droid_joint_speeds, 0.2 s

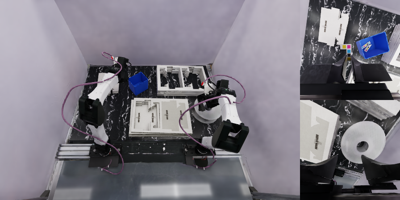R joints -16 75 61 -57 -16 -36, 261 -353 139, 39 17 -91, 39 -92 0, 88. L joints -18 103 95 -45 -23 -26, 439 219 193, 64 20 -74, 30 -95 0, 15. Camera -191 35 956, 52 -2 -85, 0 -100 2

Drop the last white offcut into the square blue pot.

[0.00, 0.00, 0.00, 0.00, 0.00, 0.00, 0.00, -0.31, 0.63, 0.66, 0.11, 0.25, 0.34, 1.00]
